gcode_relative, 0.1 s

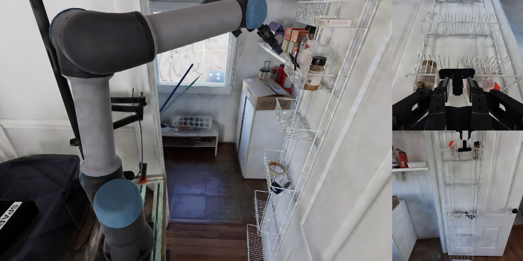R 520 364 542, 71 -17 -69, 23 97 -1, 27. Camera 167 -381 672, 8 85 -53, 100 -8 2

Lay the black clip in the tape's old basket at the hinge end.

G91 G1 X0.0 Y0.0 Z0.3 A0.0 B0.0 C0.0 S28.6
